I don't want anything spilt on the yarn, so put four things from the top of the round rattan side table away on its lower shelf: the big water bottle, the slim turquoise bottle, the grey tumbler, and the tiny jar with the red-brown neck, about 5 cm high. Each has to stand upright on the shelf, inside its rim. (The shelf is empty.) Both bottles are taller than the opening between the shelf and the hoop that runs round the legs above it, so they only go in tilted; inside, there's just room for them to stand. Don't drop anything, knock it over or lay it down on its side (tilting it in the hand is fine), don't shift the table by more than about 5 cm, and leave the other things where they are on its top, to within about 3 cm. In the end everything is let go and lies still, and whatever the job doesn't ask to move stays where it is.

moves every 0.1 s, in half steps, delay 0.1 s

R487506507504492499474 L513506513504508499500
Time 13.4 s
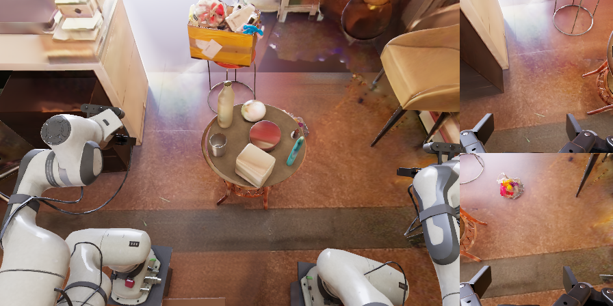C560 R664705356504588548600500490088e595648225 L407702386505587550599502487088e409658234

R476512512508484500474 L527510527508516498500
R461518519515478501477 L543520543511524495500
R460518522516474500487 L548522548512528497500
R455520525517472502500 L551520552513528495500
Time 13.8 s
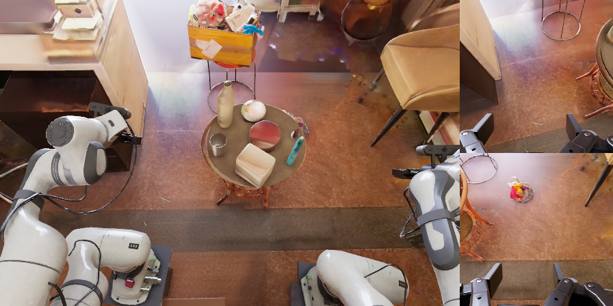C560 R658708359499585553600500503063e598650222 L413704392512583554597502474088e404655237

R455520525515472505500 L551520550513528493500
R469514516511480504500 L535516537509522496500
R469512516513480503500 L537516536509522494500
R461516519515474503500 L543516541513524493500
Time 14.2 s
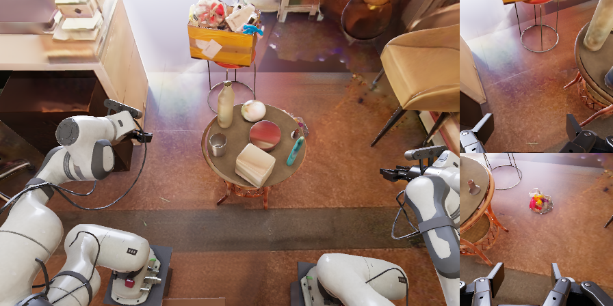C560 R650712363487579559598500521061e606653218 L423708401525578557590502457088e394649246

R465516519514480505500 L537516536510520491500
R468514520512480505500 L537520536511520493500
R461514519513474503500 L542516537513526493500
R465514517512480505500 L537516534510520491500
